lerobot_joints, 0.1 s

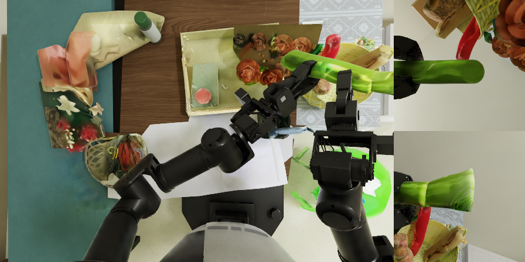R joints 14 -21 13 -141 -67 -9 -70, 449 -279 345, 82 -29 -48, -57 -40 -72, 12. L joints -27 9 -62 -90 159 -14 -4, 486 -236 294, 66 -75 -8, 56 42 72, 16. Camera 303 -6 934, 2 15 -99, 0 -99 -15
{"right_j1.pos": 14.0, "right_j2.pos": -20.7, "right_j3.pos": 12.6, "right_j4.pos": -141.3, "right_j5.pos": -67.2, "right_j6.pos": -9.0, "right_j7.pos": -69.6, "right_grip.pos": 13, "left_j1.pos": -27.0, "left_j2.pos": 9.5, "left_j3.pos": -61.7, "left_j4.pos": -90.2, "left_j5.pos": 159.4, "left_j6.pos": -13.6, "left_j7.pos": -4.1, "left_grip.pos": 17}

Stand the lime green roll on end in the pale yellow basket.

{"right_j1.pos": 14.0, "right_j2.pos": -20.7, "right_j3.pos": 12.6, "right_j4.pos": -141.3, "right_j5.pos": -67.2, "right_j6.pos": -9.0, "right_j7.pos": -69.6, "right_grip.pos": 5, "left_j1.pos": -27.0, "left_j2.pos": 9.5, "left_j3.pos": -61.7, "left_j4.pos": -90.2, "left_j5.pos": 159.4, "left_j6.pos": -13.6, "left_j7.pos": -4.1, "left_grip.pos": 15}
